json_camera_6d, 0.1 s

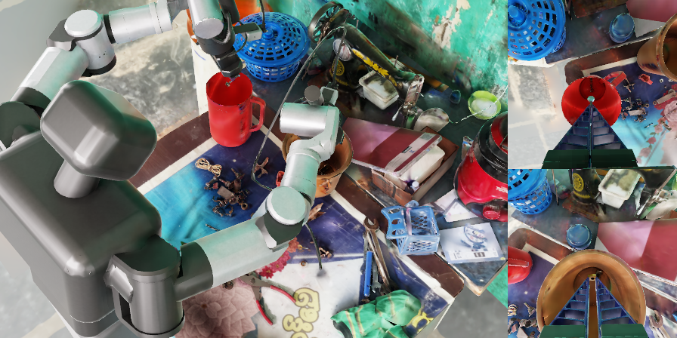R 175 -82 1714, 20 1 98, 94 30 -19, 13. L -55 -236 1732, 24 42 88, 46 74 -48, 3. Camera 1540, 0 -55 -83
{"right": {"position": [0.175, -0.082, 1.714], "rotation": [0.293, -0.955, -0.050, 0.936, 0.297, -0.190], "gripper": 0.013}, "left": {"position": [-0.055, -0.236, 1.732], "rotation": [0.851, -0.524, 0.013, 0.465, 0.743, -0.481], "gripper": 0.003}}

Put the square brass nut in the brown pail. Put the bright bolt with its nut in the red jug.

{"right": {"position": [0.174, -0.052, 1.757], "rotation": [0.292, -0.955, -0.045, 0.936, 0.296, -0.191], "gripper": 0.000}, "left": {"position": [-0.057, -0.229, 1.743], "rotation": [0.957, -0.234, -0.172, 0.104, 0.830, -0.548], "gripper": 0.000}}
